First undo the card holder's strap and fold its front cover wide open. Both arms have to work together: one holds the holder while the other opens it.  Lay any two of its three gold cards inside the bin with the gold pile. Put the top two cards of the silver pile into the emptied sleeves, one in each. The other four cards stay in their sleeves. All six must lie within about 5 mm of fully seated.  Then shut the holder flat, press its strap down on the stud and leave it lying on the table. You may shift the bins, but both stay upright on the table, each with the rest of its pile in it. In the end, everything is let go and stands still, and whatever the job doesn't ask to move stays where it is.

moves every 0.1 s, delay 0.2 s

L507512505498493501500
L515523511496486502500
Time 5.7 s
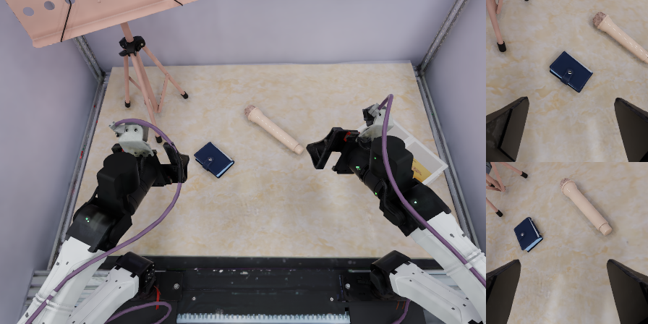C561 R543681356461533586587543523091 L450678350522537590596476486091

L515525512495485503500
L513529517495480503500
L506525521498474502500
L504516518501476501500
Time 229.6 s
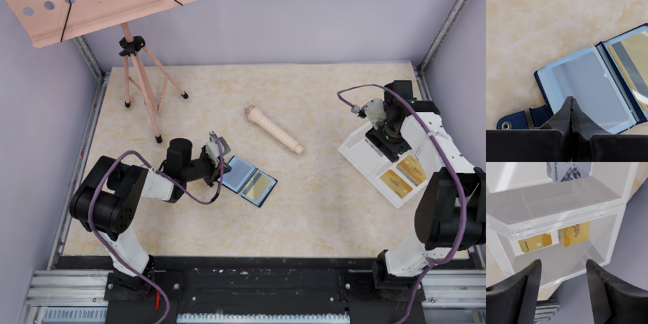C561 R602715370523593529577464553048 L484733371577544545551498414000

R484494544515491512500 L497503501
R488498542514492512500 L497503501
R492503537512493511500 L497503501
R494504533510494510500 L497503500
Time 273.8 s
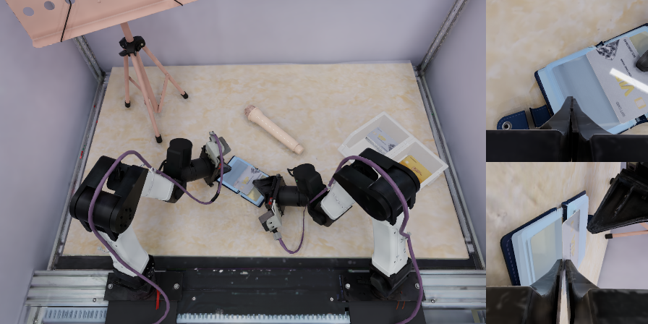C561 R498737358410537521468408523005 L484733371577544545551498414000

R490500506 L497503500
R489500507 L497503500
R489501506 L497503500
R488501505 L497503500
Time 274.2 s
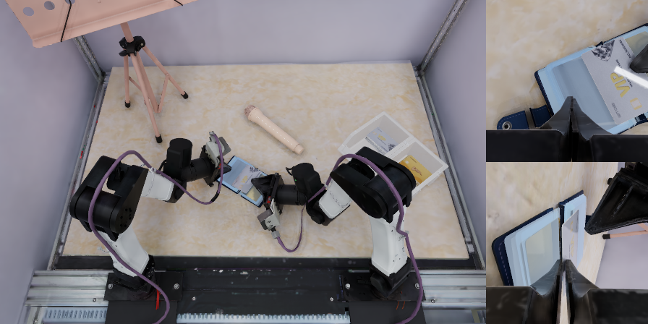C561 R497737359409536522468408522005 L484733371577544546551498414000

R488501505 L497503500
R488500505 L497503500
R489500506 L497503500
R491500504 L497503500
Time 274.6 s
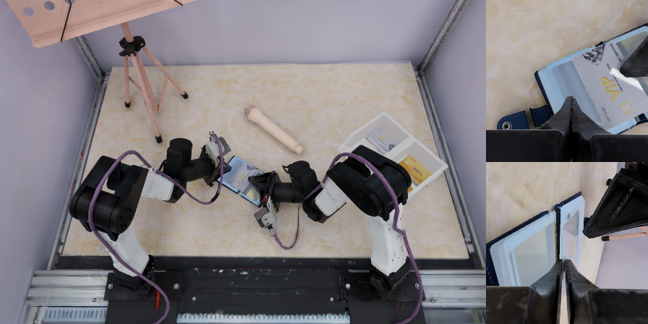C561 R494738361409536521468408522005 L484733371577544546551498414000

R493500503 L498503500
R495500501 L498503500
R495500501 L497503500
R495500501 L497503500
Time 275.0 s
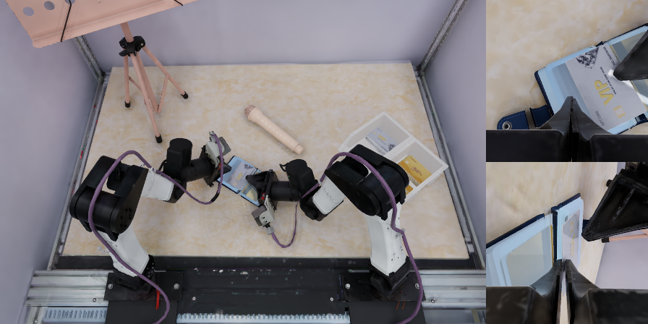C561 R493738362409536521468408522005 L484733371577544546551498414000

R495500501 L498503500
R496499501 L498503500
R497499501 L498503500
R498499500 L498503500
L498503500
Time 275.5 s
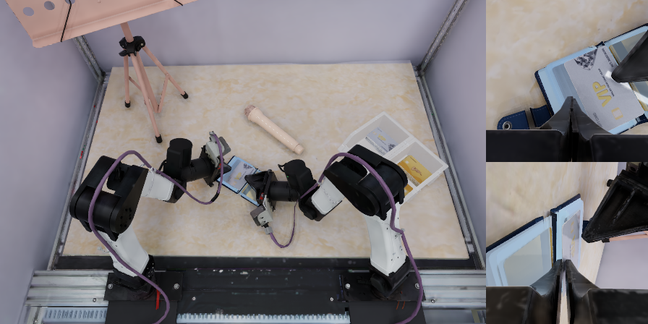C561 R492738362410537522468408522005 L484733371577544546551498414000

L498503500
L498503500
L498503500
L498503500
R500498500500500501509 L498503500
R500496500500500501509 L498503500
R502496499500500501507 L498503500
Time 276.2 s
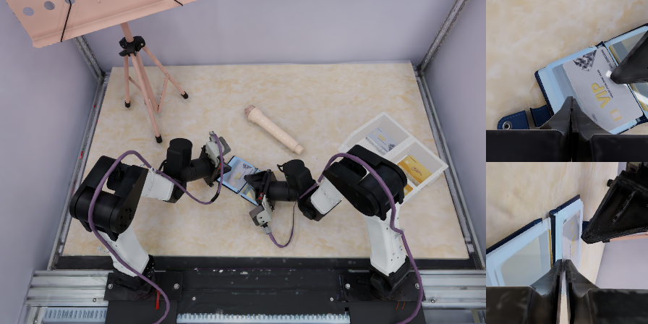C561 R492738362410537522468408522007 L484733371577544546551498414000

R504499497 L497503500
R506499496 L498503500
R507499495 L498503500
R507499495 L498503500
R507499495 L498503500
R507499495 L498503500
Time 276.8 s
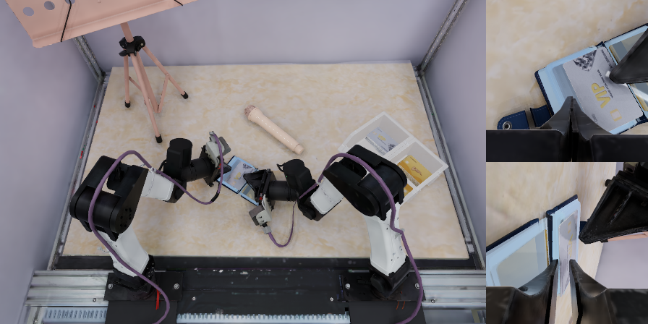C561 R492737362409536522468408521013 L484733371577544546551498414000

R507499495 L498503500
R506500496 L497503500
R504500498 L497503500
L498503500
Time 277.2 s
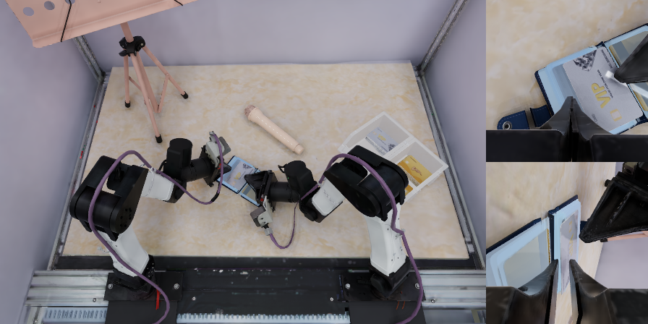C561 R493737361409536522469408521013 L484733371577544546551498414000

L498503500
L498503500
L498503500
L498503500
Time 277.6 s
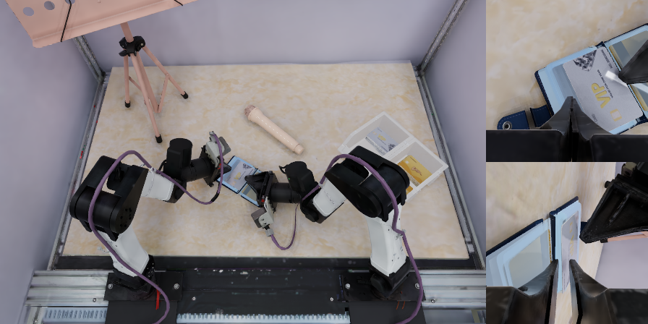C561 R493737360409536521469408521013 L484733371577544546551498414000

L498503500
L498503500
R500500501500500500495 L497503500
R500501501500500499495 L497503500
R500501502500500500495 L498503500
R499499503501500500495 L498503500
R499498503501500500495 L498503500
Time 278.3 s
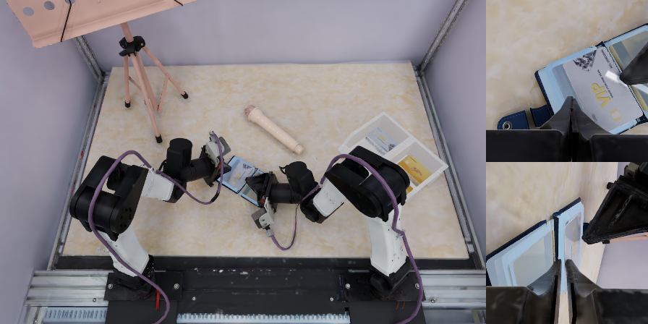C561 R493738360409537520468408522006 L484733371577544546551498414000

R499499503 L498503500
R499499503 L498503500
R499499503 L497503500
R499499502501500500507 L498503500
R499500502 L498503500
R499500502 L498503500
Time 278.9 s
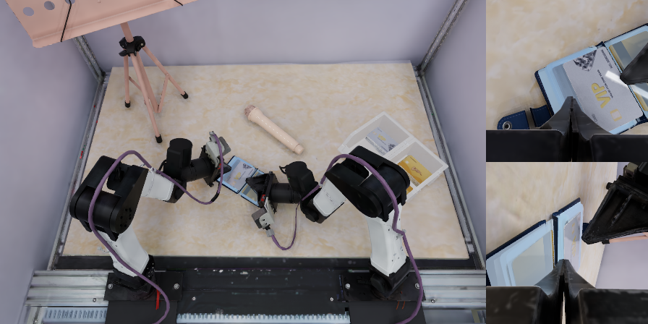C561 R493738360409536520468408522001 L484733371577544546551498414000

R499499502 L498503500
R499499502 L498503500
R499500502 L498503500
L498503500
L498503500
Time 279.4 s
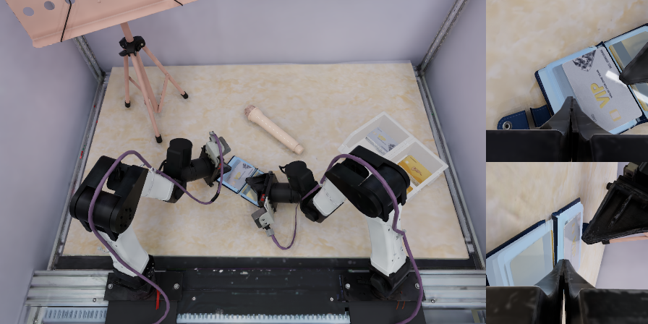C561 R493738360409537520468408522001 L484733371577544546551498414000

L498503500
L498503500
L498503500
L498503500
L498503500
L498503500
L498503500
L498503500
R499499502 L498500500
R497499503 L498497500
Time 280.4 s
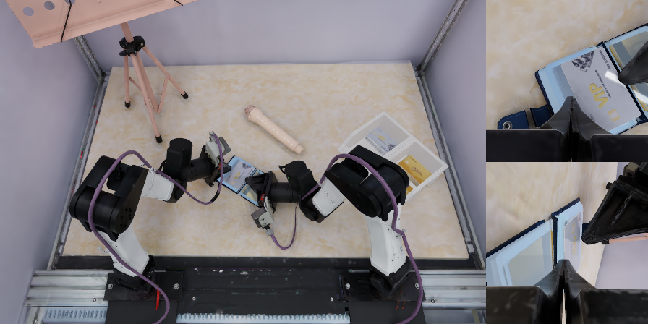C561 R493738360409536520468408522001 L484733371577544546552499414000

R495499504 L498498500
R494499504 L498498500
R493499504 L498498499
R493498504 L498498499
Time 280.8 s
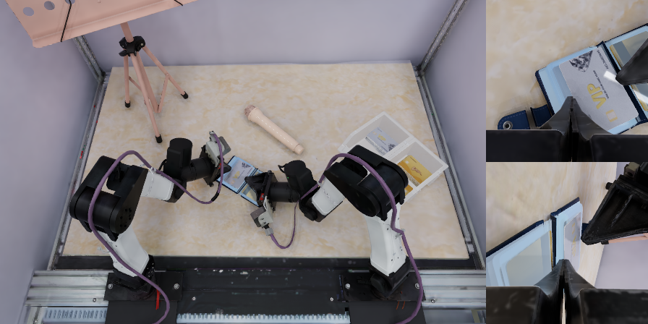C561 R492738361409536520468408521001 L484733371577545546552498415000

R494498503 L498498499
R495498502 L499498499
R496498502 L499498499
R497499501 L499498499
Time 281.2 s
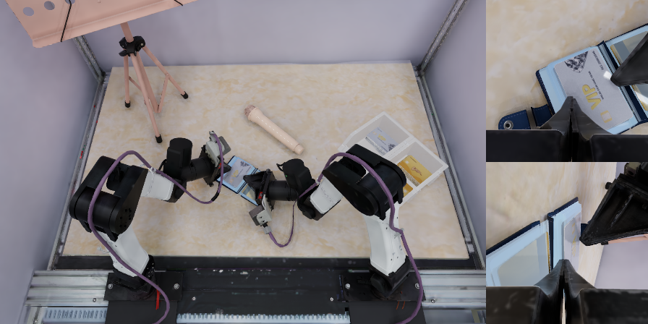C561 R491738362409536520468408521001 L484733371577545546552498415000

R497498502 L499498499
R497498501 L498498499
R497498501 L499498499
R498498501 L499498499
R498498501 L499498499
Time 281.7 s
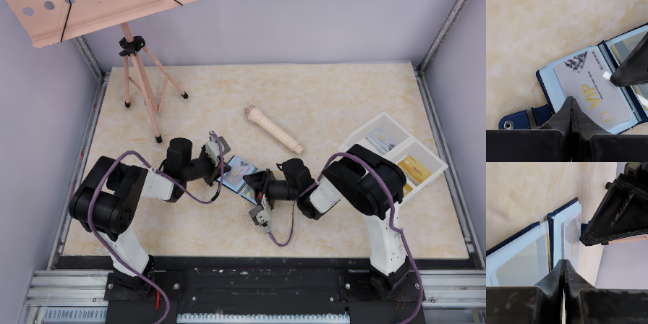C561 R491738362409536520468408522001 L484733371577545546552499415000

R498498501 L499498499
R498498501 L499498499
R499498501 L499498499
R499498501 L499498498
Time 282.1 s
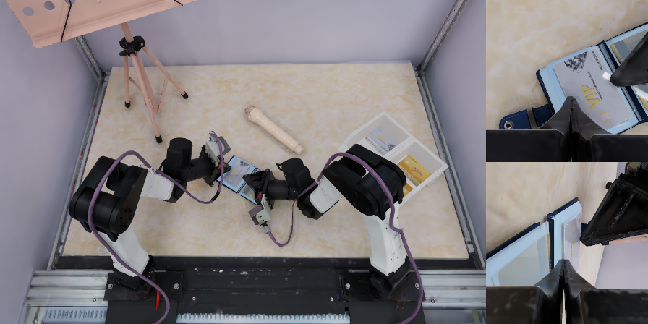C561 R491738362409536520468408522001 L484733371576545546552499415000

R499498500 L499498498
R499498501 L499498498
L500498498
L500498498
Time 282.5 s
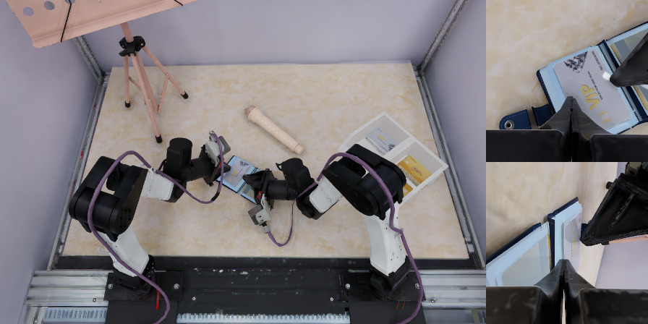C561 R491738362409537521468408522001 L484733371576545547553499415000

L500498498
R499498500500500501490 L500500498
L500503498
R500498500500500500514 L500503498
R500497500500500500508 L500503498
R500497500500500500510 L500503498
R501500498 L500503498
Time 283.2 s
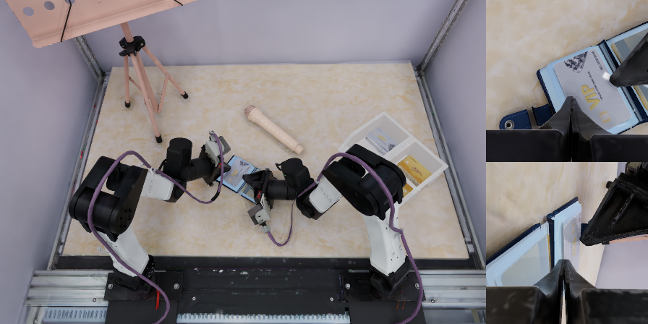C561 R490737363409536521469408522011 L484733371576545547553499415000

R507497495 L500503498
R513496491 L500503498
R520491486 L500503498
R527487481500500498500 L499503498
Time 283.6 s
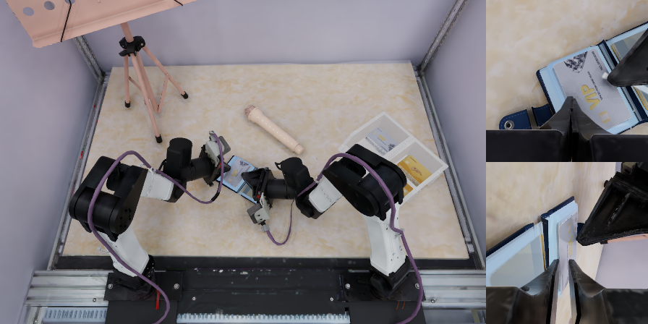C561 R491737363409536522468408522012 L484733371576545547553499415000

R527486480499503491506 L499503498
R526492481497507484506 L500503498
R525500482495510477509 L500503498
R526511478492511472506 L500503498
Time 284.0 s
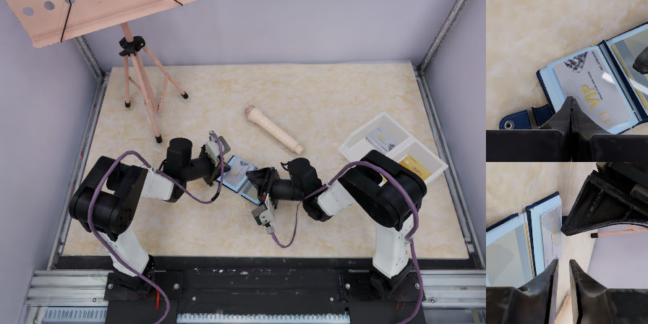C561 R495726361411536527469407520017 L484733371576545547553499415000

R528522476490512468509 L499503498
R530523479490513466506 L499503498
R530525483489512466509 L499503498
R530527484488511467506 L500503498
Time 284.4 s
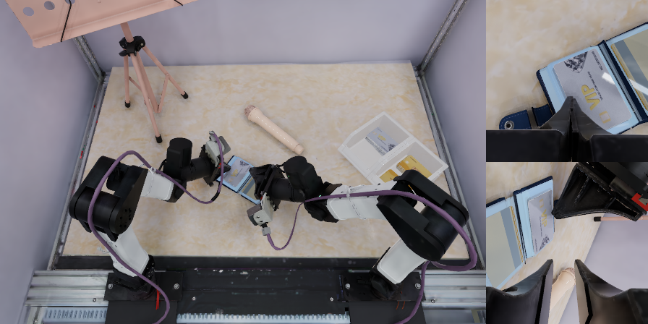C561 R498721357423552536454415525027 L484733371576545547553499415000

R529533486485508467510 L500503498
R528537485482505467506 L500503498
R526539485481502469510 L499503498
R524542484480501471507 L499503498
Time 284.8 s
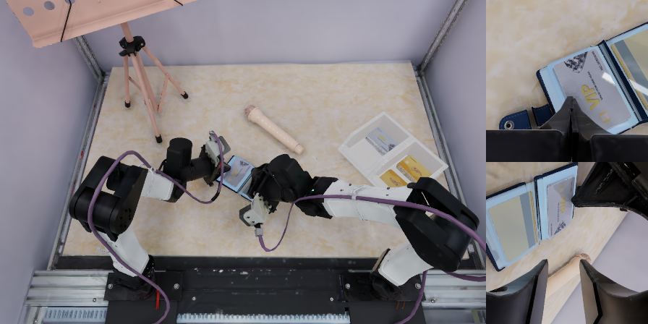C561 R501721357441571538439429535038 L484733371576545547553499415000

R524542480481500473505 L499503498
R522538480482499475507 L500503498
R520534480483499477506 L500503498
R519531482484499478500 L500503498
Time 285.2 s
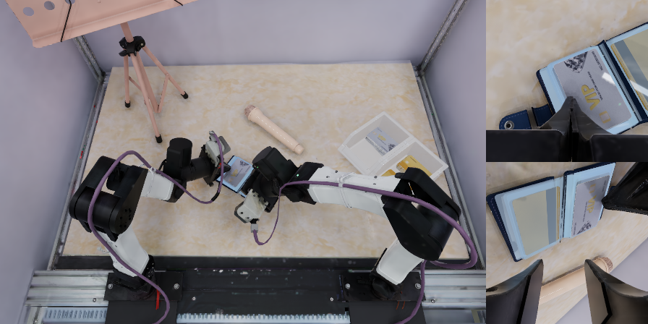C561 R503727357458585530427448544046 L484733371576545547553499415000

R519528482486499482500 L499503498
R519525482488498486500 L499503498
R518521482490498490500 L499503498
R516518484492498492500 L500503498
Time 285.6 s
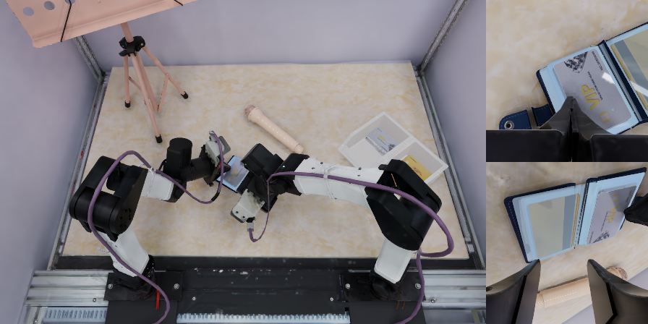C561 R504731356469592524421461548050 L484733371576545547553499415000

R513517486493498493500 L500503498
R511516487493498494500 L500503498
R510515488494498494500 L499503498
R508512491495499496500 L499503498
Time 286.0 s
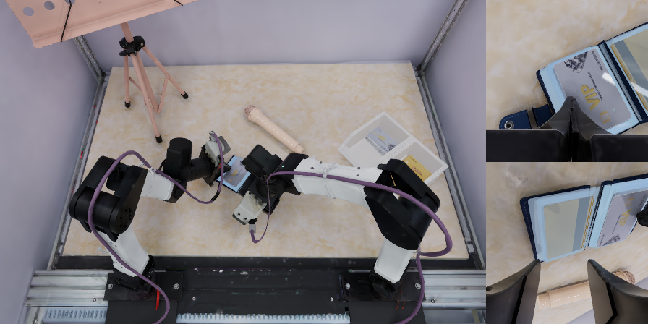C561 R506732354472594521420465549050 L484733371576545547553499415000

R505508494497499498500 L499503498
R502504496 L499503498
R501503497 L500503498
R501503497 L500503498
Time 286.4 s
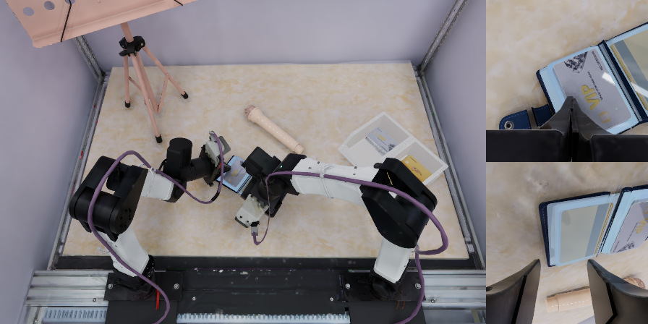C561 R508734353476595519419470550050 L484733371576545547553499415000

R500502498 L500503498
L499503498
L499503498
R499498501 L499503498
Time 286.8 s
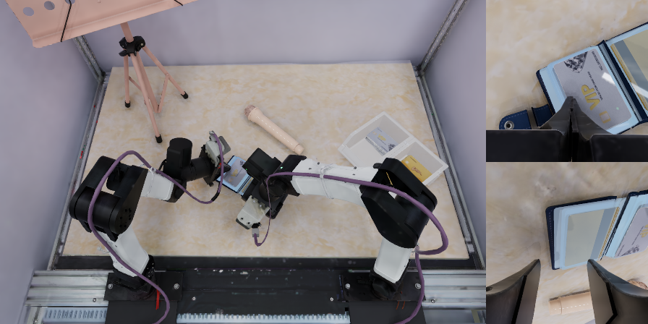C561 R508736352476596517418471550050 L484733371576545547553499415000

R499499501 L500503498
R499499501 L500503498
R499498502 L499503498
R498498502 L499503498
R498498502 L499503498
R498498502 L499503498
R498498502 L499503498
R498498502 L499503498
R499498502 L500503498
R499498501 L500503498
R497503503499501498500 L499503498
R495507504498501497500 L499504498
R493509506497502496500 L499504498
R495510504497502495500 L499504498
R499509502497502495500 L499504498
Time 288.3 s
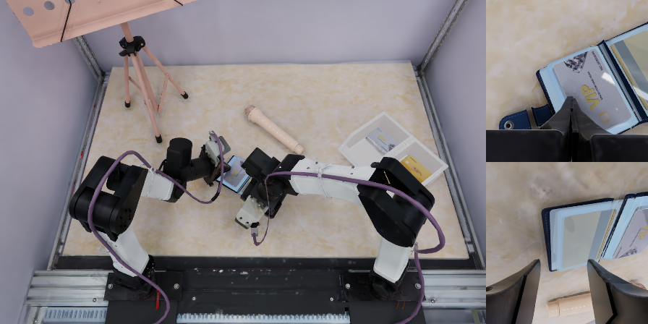C561 R506737353476596517418471550050 L484733371576545547553499415000

R501509500498502496500 L499504498
R502508499498502496500 L499504498
R502508499498502497500 L499504498
R501509500499502497500 L499504498
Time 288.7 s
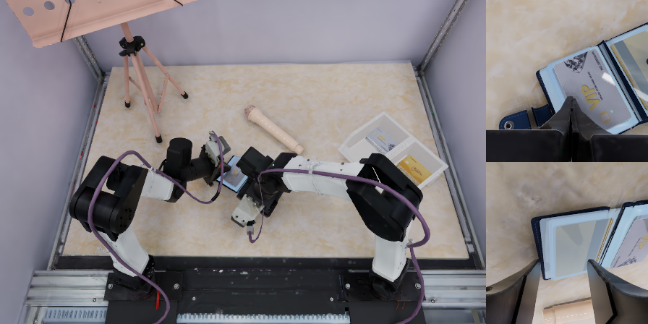C561 R505739354478596515418474550050 L484733371576545547552499415000

R500506501499502498500 L500504498
R500505501 L500504498
R500502501 L499504498
R500502501 L499504498
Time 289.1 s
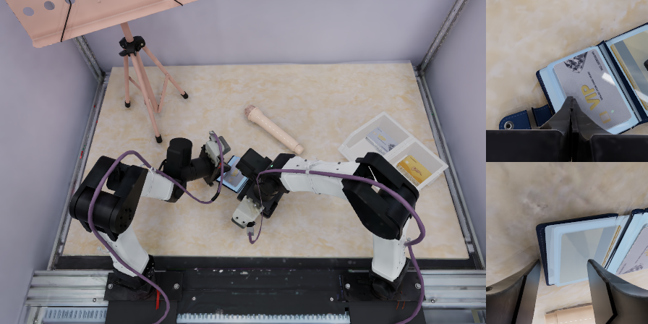C561 R506741354480597514417475550050 L484733371576545547552499415000

R500502501 L499504498
R500502501 L499504498
R500502501 L499504498
L499504498
R501502500 L499504498
R502502499 L499504498
R502502499 L499504498
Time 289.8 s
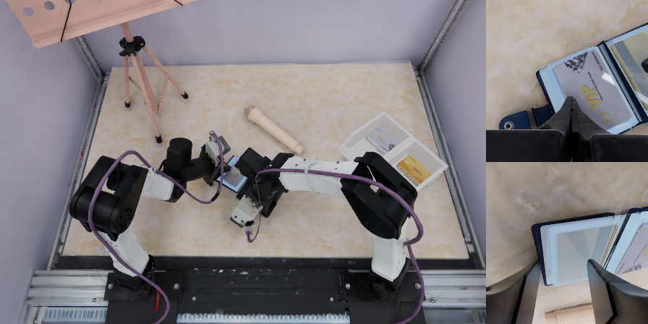C561 R505741354480597514418475552050 L484733371576545546552499415000

R502502499 L499504498
R502502499 L499504498
R503502498 L499504498
R505502497 L499504498
R505504497 L499504498
R505505497 L499504498
R505505497 L499504498
R505505497 L499504498
R505505497 L499504498
R505505497 L499504498
R505505497 L499504498
R505505497 L499504498
R505505497 L499504498
